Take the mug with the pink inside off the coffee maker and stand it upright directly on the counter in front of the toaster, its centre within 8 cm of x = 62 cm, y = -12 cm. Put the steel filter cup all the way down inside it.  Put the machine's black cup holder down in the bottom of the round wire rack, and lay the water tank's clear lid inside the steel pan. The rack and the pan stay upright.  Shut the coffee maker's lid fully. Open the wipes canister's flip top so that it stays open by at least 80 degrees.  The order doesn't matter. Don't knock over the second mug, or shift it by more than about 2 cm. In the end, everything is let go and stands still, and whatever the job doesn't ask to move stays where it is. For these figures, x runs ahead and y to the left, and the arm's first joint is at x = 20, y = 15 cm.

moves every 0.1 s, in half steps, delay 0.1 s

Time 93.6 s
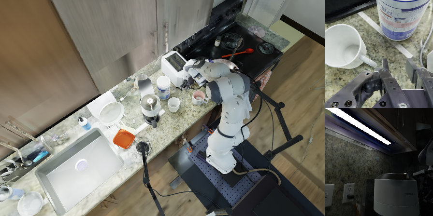C562 R533850480442581501513508599032e580717393

R457468487526534532500
R465464490526534532500
R474458498526534532500
R480456501526534530500
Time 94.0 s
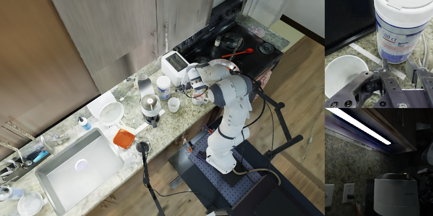C562 R525846476431570519529503596032e581714388

R484452503526532530500
R482450503526532532500
R480446503527530536500
R480446503527530536500
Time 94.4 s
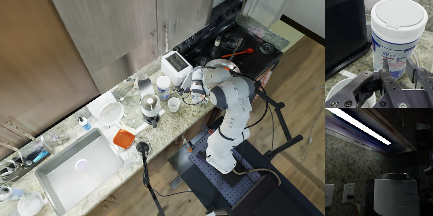C562 R521840475425552542548498588032e582712384

R482446503527532536500
R482446503527532536500
R480446501527532536500
R480448499527532534500
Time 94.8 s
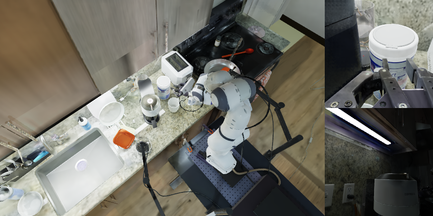C562 R518834475425533558561500579032e582711382

R486462501520522523500
R492478501513512511500
R496486506506504504500
R497488512506502502500
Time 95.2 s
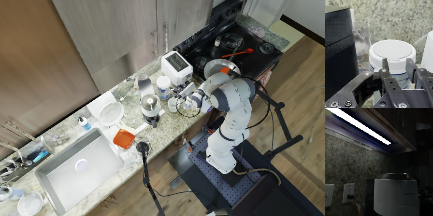C562 R516830473429519568570501572032e582711381

R497488512
R497490512
R497492510
R499496508
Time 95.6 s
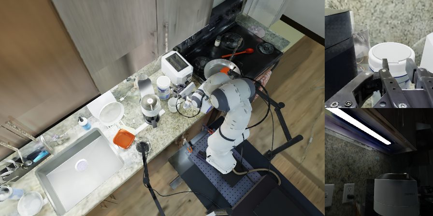C562 R516829474430518569570500571032e582711381

R498498506
R498500506
R498500504
R498502504
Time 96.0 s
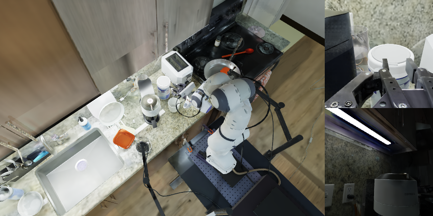C562 R516828474430517569570500571032e582711381

R498504502
R500504500
R500506500
R500506500
R500506500
R500506500
R500506500
R491506511502502502500
R479508520504504506500
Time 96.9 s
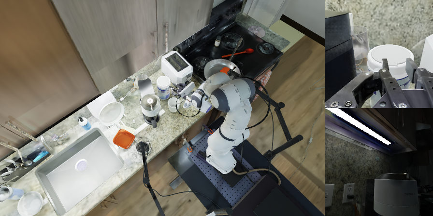C562 R515828475430517569570500571032e581711382

R470508528509504509500
R464510533509504509500
R464514533509504509500
R466514531509502509500
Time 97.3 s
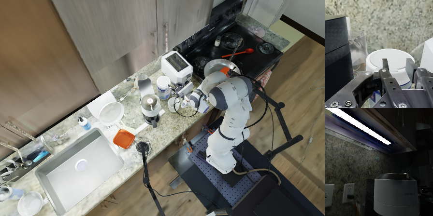C562 R512829478431512572572500569032e579713385

R470512524509502507500
R477514518506500506500
R481516511
R486514507
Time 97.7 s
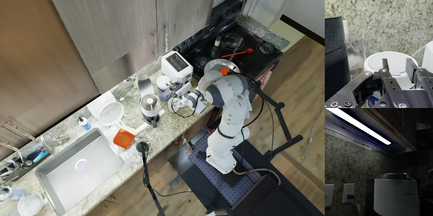C562 R509831481432508573573500568032e577716391

R490512503
R490512501
R492512501e503510518
R492512501e505510520
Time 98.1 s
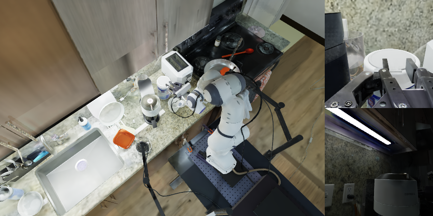C562 R508833482432507573573500569032e576718394

R496510502
R498510502
R498510502
R498510502
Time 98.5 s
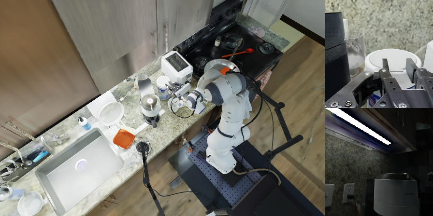C562 R508833482432506573573500568032e577718395

R498510502
R498510500
R498510500
R498510498
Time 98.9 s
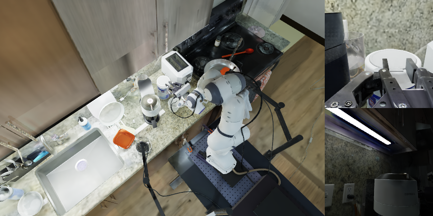C562 R508833482432505573573500568032e577719395

R498510498
R500510498
R500510496
R500510496
R500510496
R500510496498500498468
R500510496498500498468
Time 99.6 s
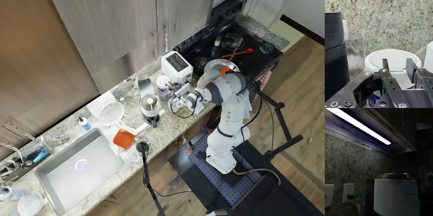C562 R508833483432505573573500568030e576719396

R500510496498500498472
R502510496496500498479
R502510496496500498479
R502510496496500498479
R502510496
R502510496
R502510496
R502510496
R500504496491500493490
R500498496487500489490
R500492498481500483490
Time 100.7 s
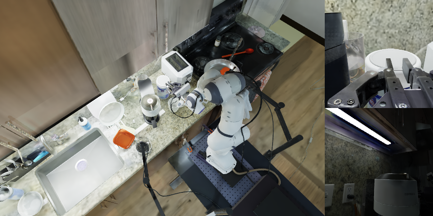C562 R507833483432506573573500568021e577718395

R500486496474500480490
R502478496470500476490
R502470494466502472490
R502462494466502472490
